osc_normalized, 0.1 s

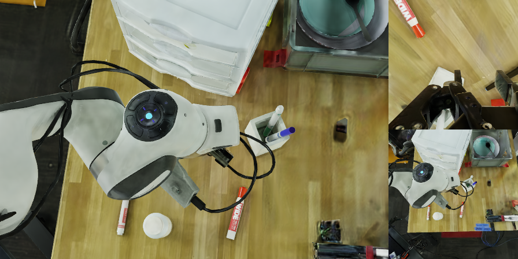R 661 -100 118, 25 -13 -96, -4 99 -15, 43. Camera 513 -197 955, 17 17 -97, 71 -70 0

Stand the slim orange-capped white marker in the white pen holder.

[-0.094, 0.070, -0.035, -0.049, 0.136, 0.097, -0.02]
